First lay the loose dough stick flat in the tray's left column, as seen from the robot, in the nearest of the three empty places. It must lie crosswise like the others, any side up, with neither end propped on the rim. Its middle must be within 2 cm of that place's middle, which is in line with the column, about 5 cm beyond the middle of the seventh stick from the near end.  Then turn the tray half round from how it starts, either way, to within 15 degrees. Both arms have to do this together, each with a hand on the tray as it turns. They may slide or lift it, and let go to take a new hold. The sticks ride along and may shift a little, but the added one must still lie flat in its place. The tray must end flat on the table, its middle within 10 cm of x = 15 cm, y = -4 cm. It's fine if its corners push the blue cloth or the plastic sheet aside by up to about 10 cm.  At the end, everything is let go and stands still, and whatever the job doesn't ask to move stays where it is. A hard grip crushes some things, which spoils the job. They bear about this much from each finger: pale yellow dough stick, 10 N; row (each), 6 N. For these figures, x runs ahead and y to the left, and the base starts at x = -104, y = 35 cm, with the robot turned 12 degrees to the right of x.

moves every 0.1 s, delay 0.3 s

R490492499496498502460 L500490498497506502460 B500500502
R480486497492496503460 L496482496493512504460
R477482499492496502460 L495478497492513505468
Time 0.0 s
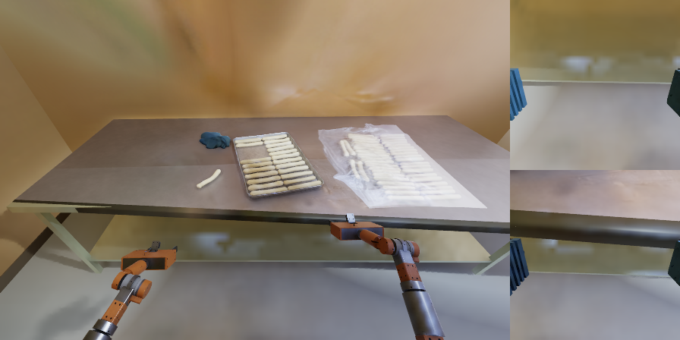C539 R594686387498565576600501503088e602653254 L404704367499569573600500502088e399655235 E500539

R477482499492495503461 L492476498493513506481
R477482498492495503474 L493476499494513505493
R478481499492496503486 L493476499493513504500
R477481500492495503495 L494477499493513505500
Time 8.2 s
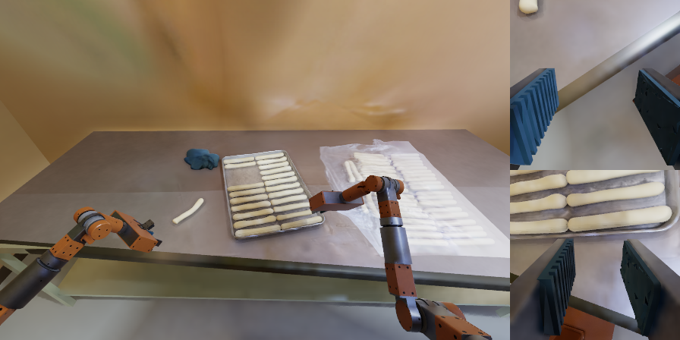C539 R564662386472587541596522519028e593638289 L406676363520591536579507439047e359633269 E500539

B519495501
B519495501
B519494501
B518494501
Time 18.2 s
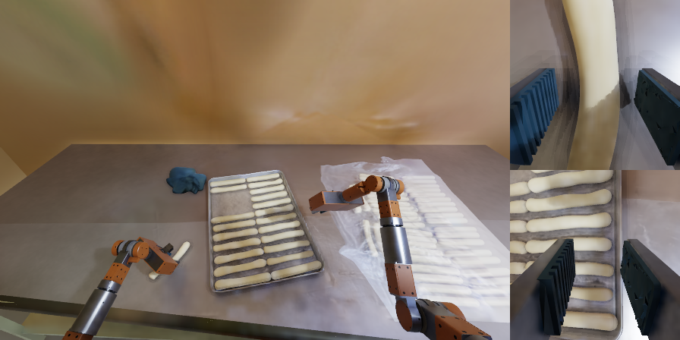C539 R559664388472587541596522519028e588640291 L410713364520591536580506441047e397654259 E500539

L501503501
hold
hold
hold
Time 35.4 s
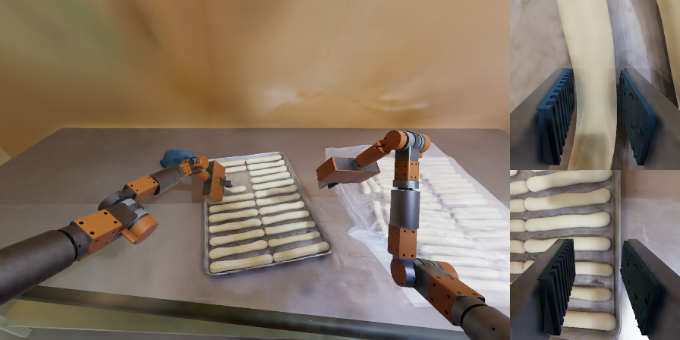C539 R563631386473587541596521518028e590626306 L470679430543581541495547412026e424592328 E500539

L505498500500497500500
L504498499500497500500
L504499500500496500500
L505499500500496500500
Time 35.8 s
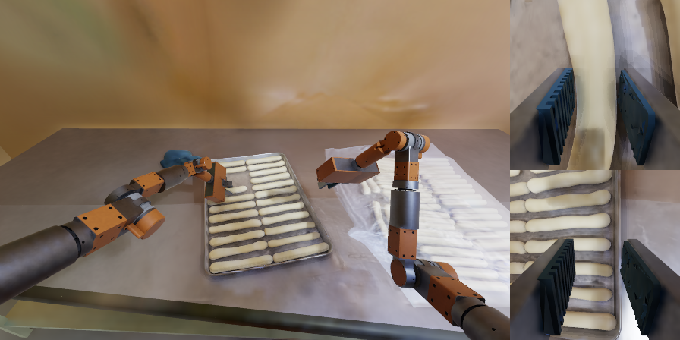C539 R563631386473587541596521518028e590627306 L471679431540581543500547412026e429587328 E500539

L505500500500497500500
L504500500500496500500
L503500500
L502500499500499500500
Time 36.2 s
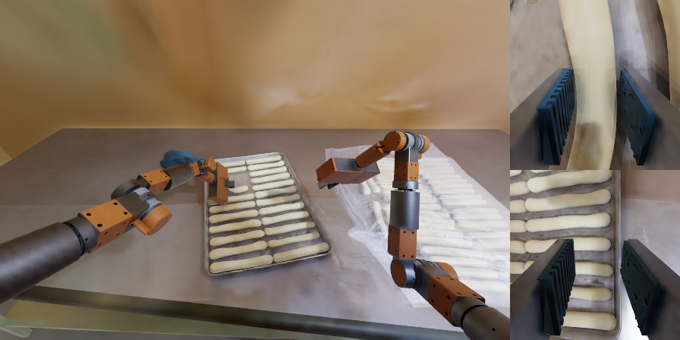C539 R563632386473587541596521518028e590627306 L473680430538581545506547412026e434584328 E500539

L501501500
hold
hold
hold
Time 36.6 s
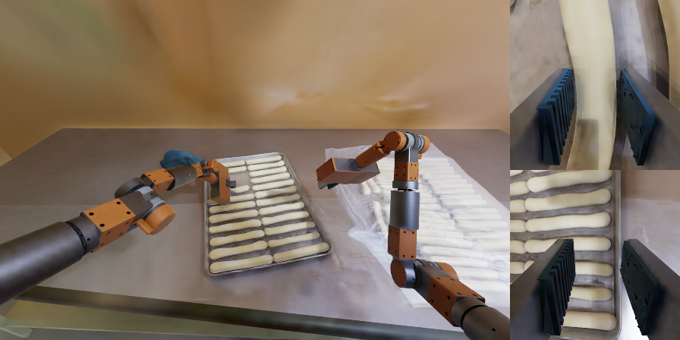C539 R563632386473587541596521518028e590627305 L474680431536580547509547412026e437582327 E500539

hold
L500500500500499500507
L500500500500499500507
L501495498
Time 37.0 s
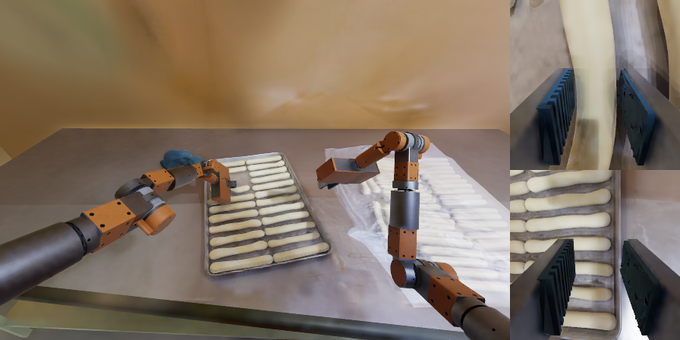C539 R563632386473587541596521518028e590627305 L475680431536580547509547412026e437583327 E500539

L501491495
L501486493
L501481492
L502474490
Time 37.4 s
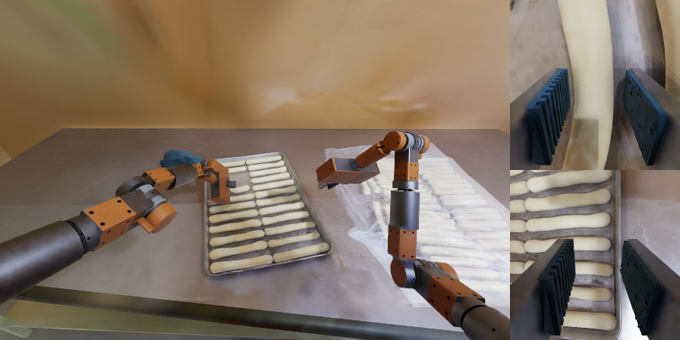C539 R563632386473587541596521518028e590627305 L474679430536581547509547412033e439579327 E500539

L503468488
L504464481
L502474488e542488481
L501481500e521494490
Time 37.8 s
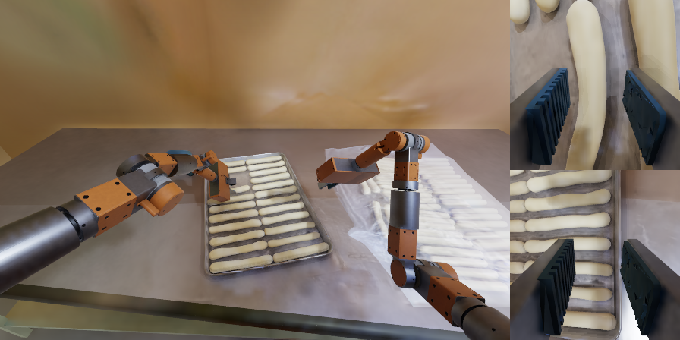C539 R563632386473587541596521518028e590627305 L475670426537580547510546412033e446566326 E500539

L500495501
hold
hold
hold
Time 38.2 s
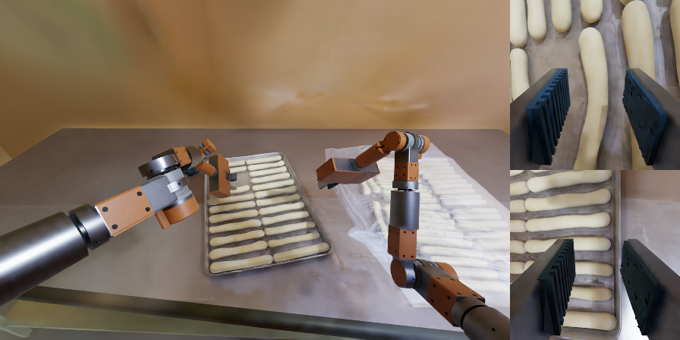C539 R563632386473587541596521518028e590627305 L477662422536580548509548413033e459561321 E500539

L500500500e500500500
L505500500499501499500e498502501
L511500500497502498500e494504503
L517502498496502496500e492506504
L521502497495503495500e490507505
L523502496494504495500e487509506
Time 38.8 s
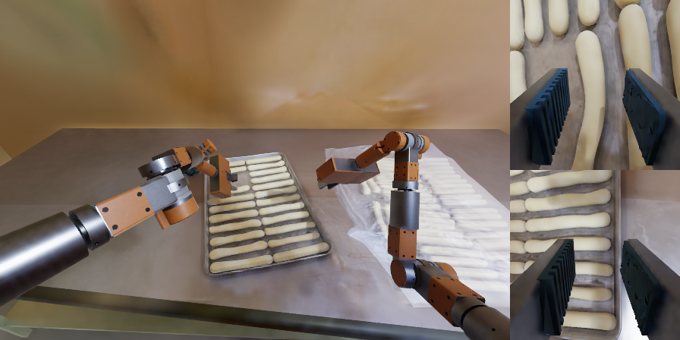C539 R563632386473587541596521518028e590627305 L478662422538580546509546412033e458562321 E500539

L525501495494504495500e485510507
L526500493493504495500e484511507
L525499491492504496500e481513507
L524499488492504497500e480514507
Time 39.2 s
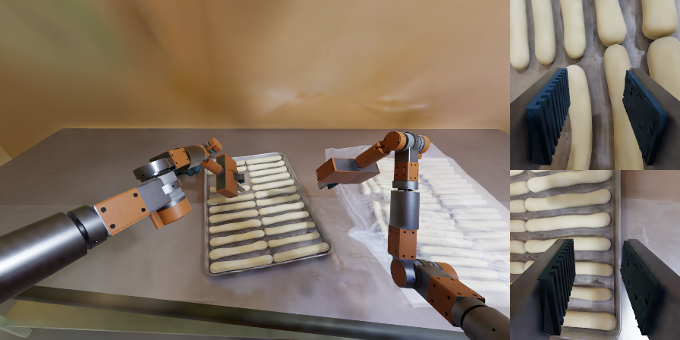C539 R563632386473587541596521518028e590627305 L488663420546581537507538408033e453566324 E500539

L520498487492504497500e478515506
L517496484492504498500e477516506
L513496483492503500500e477516505
L507497482493503502500e473518505
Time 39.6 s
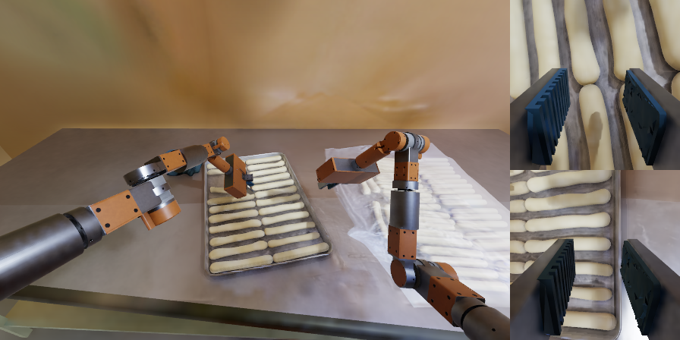C539 R563632386473587541596521518028e590627305 L499663415552582523503526403033e445571327 E500539

L501497481494503504500e474520503
L500494482495501504500e475521501
L498492482496499503500e473518501
L493492482497499505500e473516501
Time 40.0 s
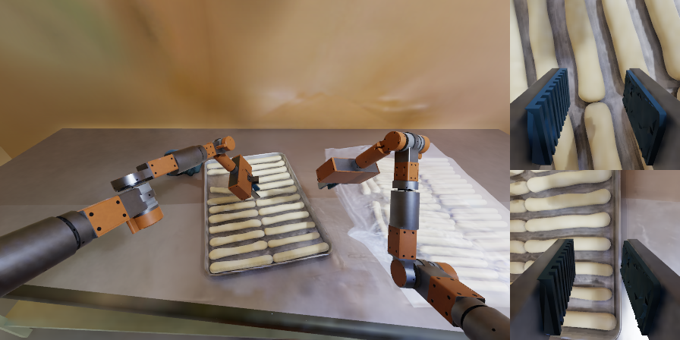C539 R563632386473587541596521518028e590627305 L503661406551585511498514401033e434578329 E500539

L489492483498498505500e475515499
L488491485500497505500e474515498
L486491486501496505500e476514498
L485490486502495505500e477513497
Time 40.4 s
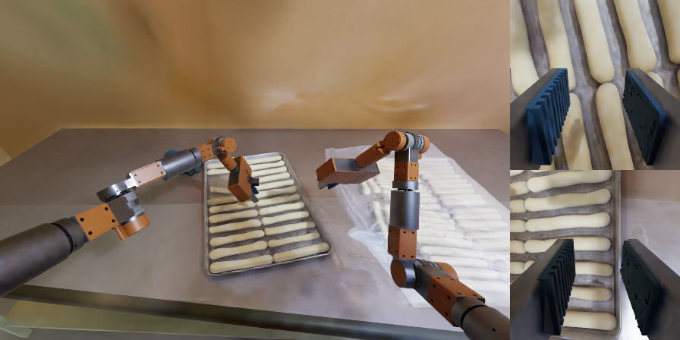C539 R563632386473587541596521518028e590627305 L501658398545589506498507400033e423586330 E500539

L484489488502495504500e479512497
L487489489502495503500e482510496
L488489491503495503500e483509496
L488490492503495502500e485508496
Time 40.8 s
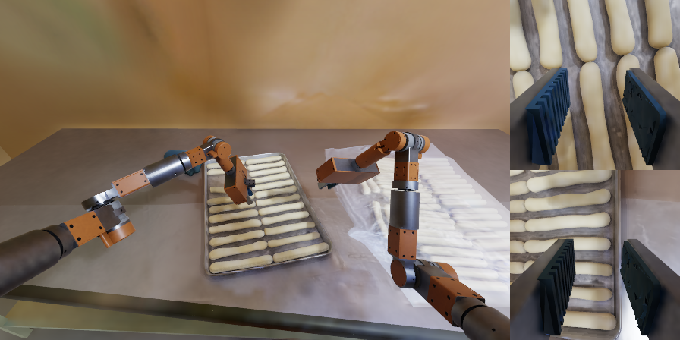C539 R563632386473587541596521518028e590627305 L495654391537592510504509400033e413592329 E500539

L490491493503496501500e486507497
L492493494503497501500e489505497
L494494496502497501500e493503498
L496497498e497501499
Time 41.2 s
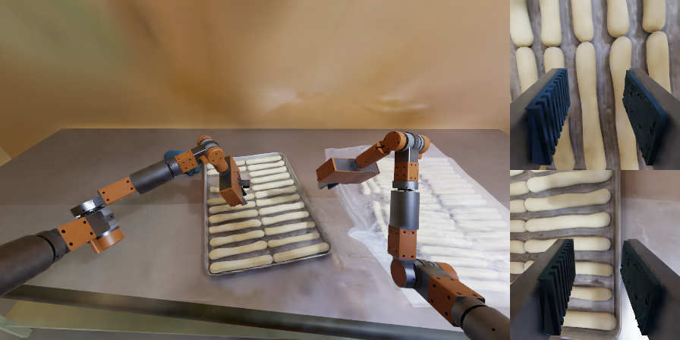C539 R563632386473587541596521518028e590627305 L489650387532593516511513401033e406596327 E500539

Le499500500
hold
hold
hold
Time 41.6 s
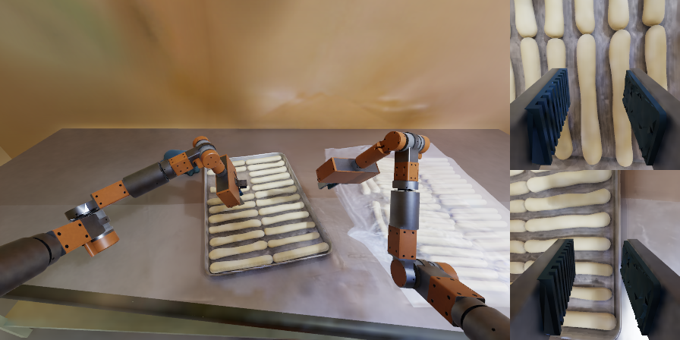C539 R562632386473587541596521518028e590627306 L487648386531593519514515402033e403598327 E500539

hold
L501503495e501504498
L503512481498498502500e503516493
L505523463497497503500e506530486
L507530448497495503500e507543478
L505530438496492503500e509552470
L504527431496490501500e510556461
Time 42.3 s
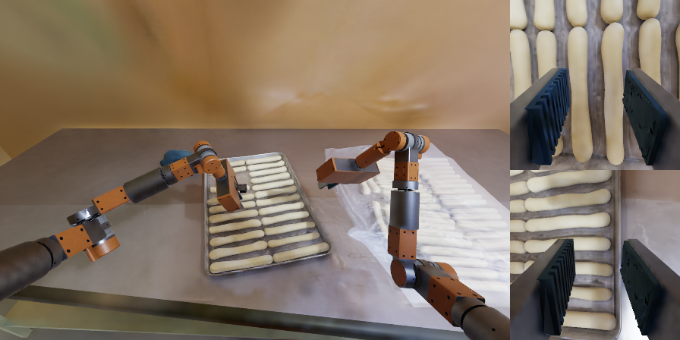C539 R563632386473587541596521518028e590627305 L487651381528594519516515402033e403603324 E500539

L500520430497486498500e510556454
L494513432497482497500e510554449
L490506438496480495500e511547448
L487502444496480494500e509540449
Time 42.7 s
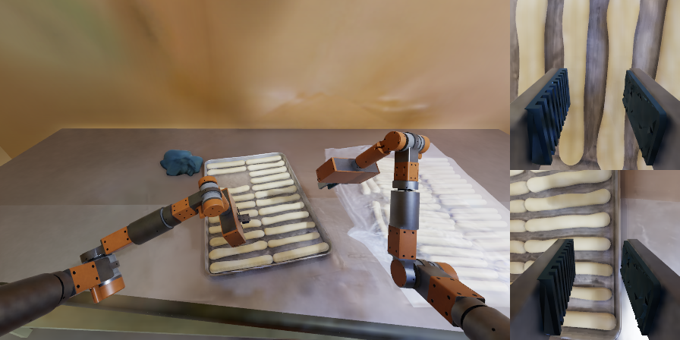C539 R563632386473587541596521518028e590627306 L487663354522596519530511405033e407624310 E500539

L486500453496481494500e508531455
L486499466496485496500e506521465
L492500479497491497500e504512479
L498501492499497499500e501504492
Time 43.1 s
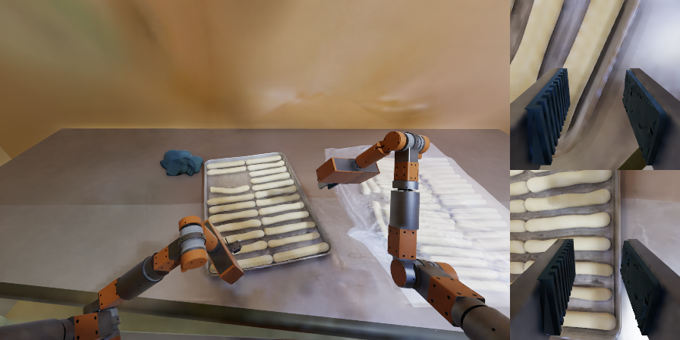C539 R563632386473587541596521518028e590627306 L481664330522595521558505419033e410643290 E500539

hold
hold
hold
hold
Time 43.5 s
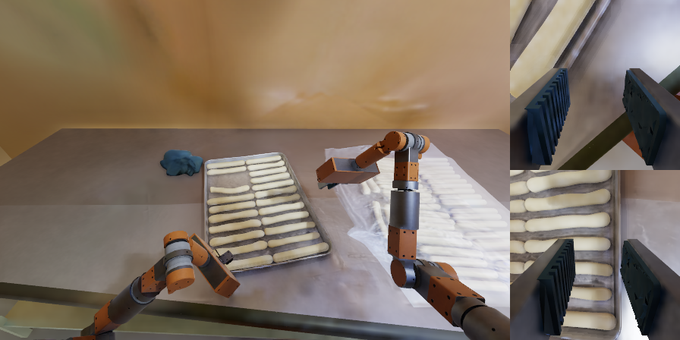C539 R563632386473587541596521518028e590627306 L478664322523595521567500426033e412648281 E500539

R497501503e502498501
R489508511500497499500e507495504
R483518519499493497500e514491508
R483528523498493497500e520488510
R488538525496496498500e525486511
R499546525494499499500e526483511
